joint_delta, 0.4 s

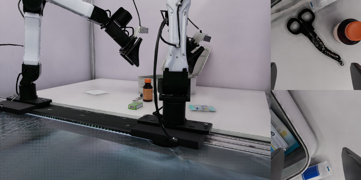R joints 18 95 72 -36 28 57, 401 -233 148, 59 -30 -75, -65 -73 -22, 57. L joints -46 96 74 -21 0 0, 315 -17 169, 51 -53 -68, -72 -70 0, 74. Camera -570 -490 237, 87 46 -19, 47 -88 0

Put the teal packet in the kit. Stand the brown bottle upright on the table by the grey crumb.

R445409321372553696501 L433599587484496501500
